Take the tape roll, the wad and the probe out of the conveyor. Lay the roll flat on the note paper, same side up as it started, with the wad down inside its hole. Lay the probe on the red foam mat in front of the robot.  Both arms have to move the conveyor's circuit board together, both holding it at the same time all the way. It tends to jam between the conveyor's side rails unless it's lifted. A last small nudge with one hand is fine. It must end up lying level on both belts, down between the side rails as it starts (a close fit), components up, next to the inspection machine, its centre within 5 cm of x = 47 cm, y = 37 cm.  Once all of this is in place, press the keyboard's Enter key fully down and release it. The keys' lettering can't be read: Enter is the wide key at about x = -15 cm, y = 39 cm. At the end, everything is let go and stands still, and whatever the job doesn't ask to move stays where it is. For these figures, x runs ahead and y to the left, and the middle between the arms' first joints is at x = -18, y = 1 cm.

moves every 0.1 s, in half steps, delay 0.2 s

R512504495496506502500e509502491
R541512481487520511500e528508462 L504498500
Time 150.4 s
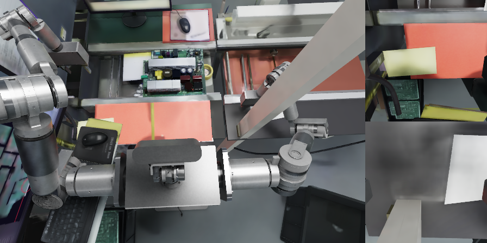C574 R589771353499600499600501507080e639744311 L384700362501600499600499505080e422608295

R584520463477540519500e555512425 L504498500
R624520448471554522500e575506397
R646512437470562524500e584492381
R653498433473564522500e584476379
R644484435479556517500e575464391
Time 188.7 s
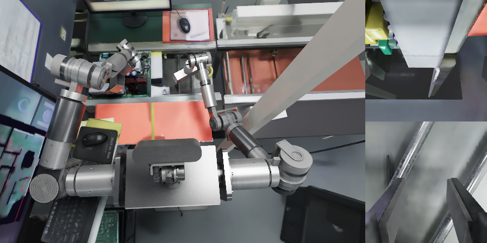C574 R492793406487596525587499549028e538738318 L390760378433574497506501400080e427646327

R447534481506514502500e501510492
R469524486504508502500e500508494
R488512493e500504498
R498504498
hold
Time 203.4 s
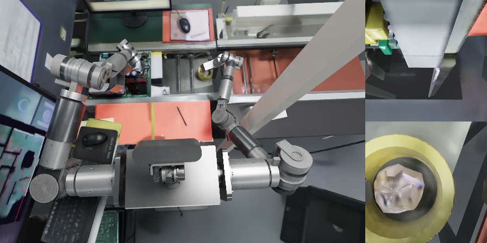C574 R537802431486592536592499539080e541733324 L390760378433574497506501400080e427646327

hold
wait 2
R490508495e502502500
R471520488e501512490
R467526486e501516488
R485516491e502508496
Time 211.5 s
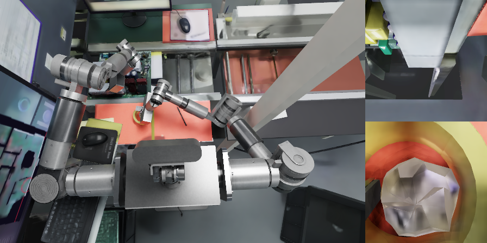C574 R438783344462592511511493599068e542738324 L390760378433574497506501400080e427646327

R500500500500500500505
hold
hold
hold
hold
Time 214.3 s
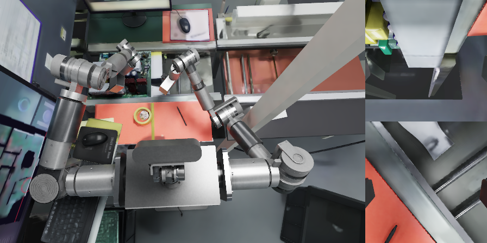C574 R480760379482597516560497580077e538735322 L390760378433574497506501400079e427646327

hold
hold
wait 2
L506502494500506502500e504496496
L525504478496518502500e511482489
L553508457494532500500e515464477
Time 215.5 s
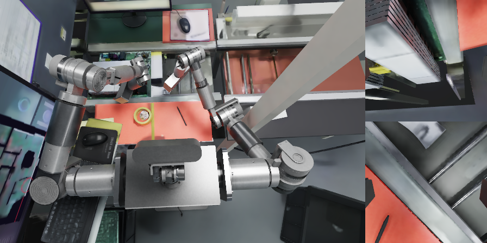C574 R483761379483597515562499578077e538735322 L410763365439577519465496406079e431636321

L504498496
hold
hold
hold
hold
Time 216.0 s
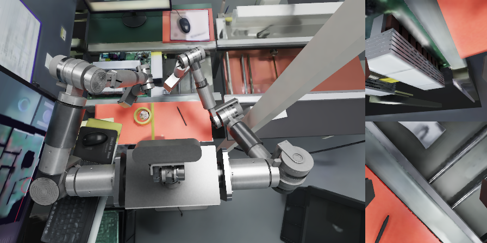C574 R483761379483597515562499578077e538735322 L412763363440577520463496407079e431634319

L510504493498506498500e496496498
L538514472497518490500e492488497
L576524447493530482500e484480495
L605522426492538475500e480476495
L618516415492540471500e478476495
L605508420492538473500e480478495
L572502442493526482500e486484495
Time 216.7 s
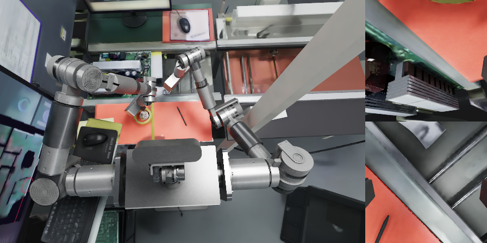C574 R483761379483597515562499578077e538735322 L436768347465589531435501424079e428630318

L528498476497510492500e494492498
L506498494
hold
hold
hold
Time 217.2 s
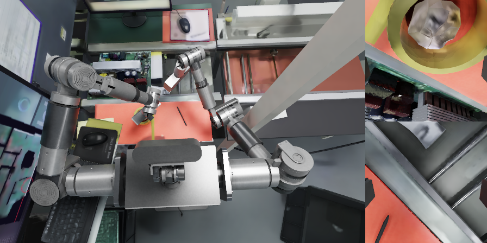C574 R483761379483597515562499578077e538735322 L442768342473591531430504429079e427629318

L500512504e506510504
L499532508e517524509
L499536508e519528511
L500520502e512516507
L500506500
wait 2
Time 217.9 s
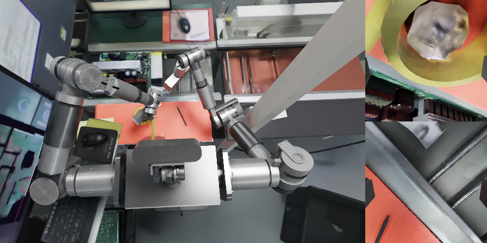C574 R483761379483597515562499578077e538735322 L442773344473591531430503429079e429632319

hold
L498520500e510516507
L494554504e525542516
L494564502e529550516
L498536496e517528509
L500510496
hold
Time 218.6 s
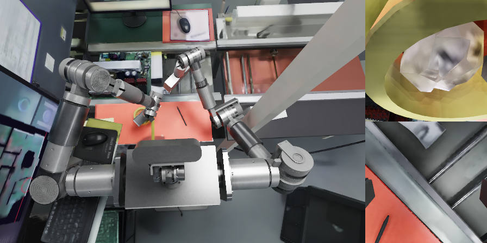C574 R483761379483597515562499578077e538735322 L441783344473591531430503429079e432638321

hold
hold
L500500500500500500460
L500500500500500500460
L500500500500500500460
L500500500500500500460
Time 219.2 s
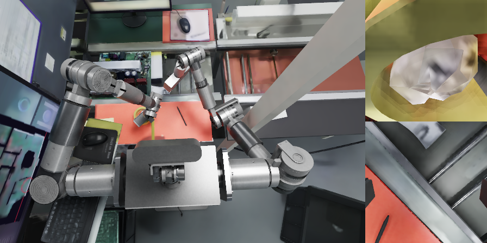C574 R483761379483597515562499578077e538735322 L441783344473591531430503429065e433638321

L500500500500500500460
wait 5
L496498500500498500490e500498500
L486494497500490500490e500494496
L476488494500482502490e503486490
L466482496502474502490e503480484
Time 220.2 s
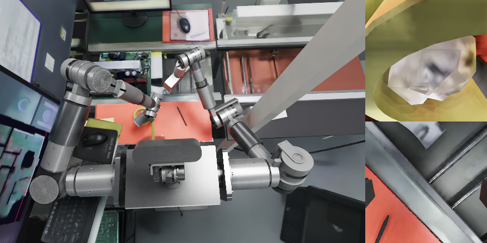C574 R483761379483597515562499578077e538735322 L439782343472591529433503426064e433637320

L460476497504466500490e503472478
L456470497506458498490e504468474
L456464499510454497490e504464470
L458462501510450497490e504462466
L462460506512448495490e504462464
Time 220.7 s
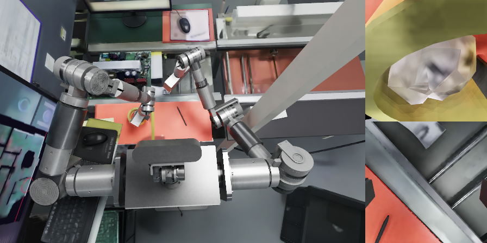C574 R483761379483597515562499578077e538735322 L430776342464591522461507408064e434631316

L467458512517448491490e504462462
L473456516517448489490e504464462
L479456521519448489490e504466462
L484458525521452489490e504470464
L488460527519458489490e504474468
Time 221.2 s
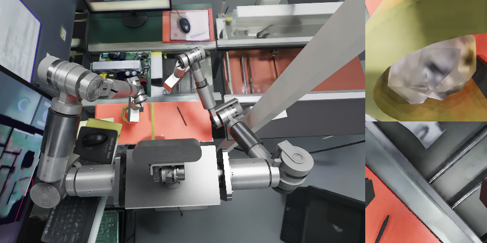C574 R483761379483597515562499578077e538735322 L423766344463592516511521403064e435622307

L490464527517462489490e504478470
L492468526515470491490e504482474
L495476520512478493490e501486482
L497484512508488497490e501492488
L498494504e500498496
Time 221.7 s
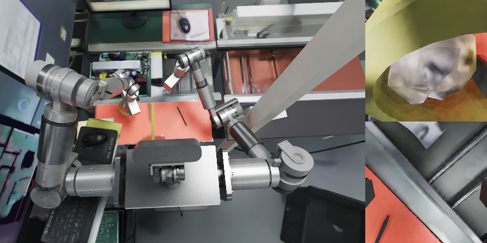C574 R483761379483597515562499578076e538735322 L421758350467593518543532416064e435617300

hold
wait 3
L494504496498498500490e498502504
L481514487492494499490e497508512
L464528474486492501490e499516520
L446538463484488503490e498524528
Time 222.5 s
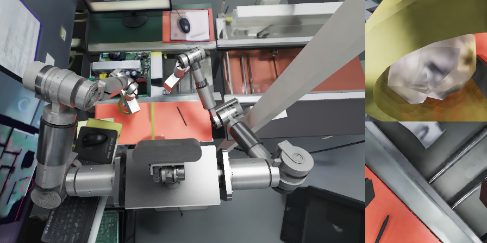C574 R483761379483597515562499578076e538735322 L420758349466593516545531416064e435618301

L435546452480484503490e498532536
L427550445476482500490e497538540
L423550445478480501490e497544542
L421548445480478501490e495546544
L423546449482480499490e495548542
